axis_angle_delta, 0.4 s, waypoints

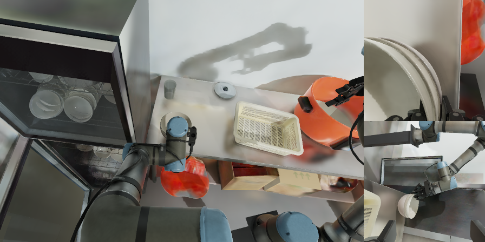R 401 -567 425, -9 94 -33, -3 33 94, 88. L 490 50 95, 32 -10 -94, -90 30 -33, 20. Camera 46 195 939, 53 -20 -82, -21 -97 10

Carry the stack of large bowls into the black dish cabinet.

right position: 0.0 0.0 0.0
left position: 0.2 0.0 1.5; rotation: -0.22 -0.98 0.00 0.5; gripper: 0.0
